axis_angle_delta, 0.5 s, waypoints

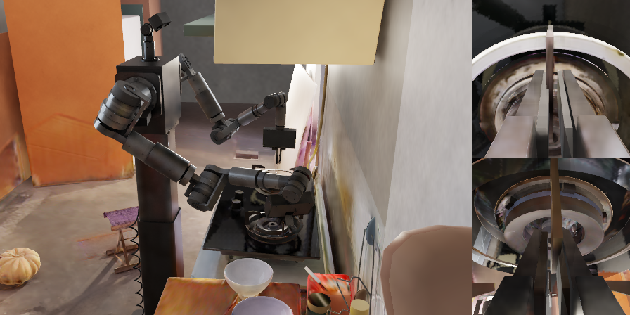R 526 -289 182, -19 54 -82, -95 -31 1, 4. L 503 299 190, -2 1 -100, 100 -3 -2, 4. Camera 517 -1776 960, -10 93 -34, 99 10 0

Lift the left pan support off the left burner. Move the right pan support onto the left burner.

right position: 0.3 -0.1 9.1; rotation: 0.11 -0.99 -0.04 1.0; gripper: 0.0
left position: 0.5 8.7 12.0; rotation: -0.54 -0.83 0.16 0.9; gripper: 0.0
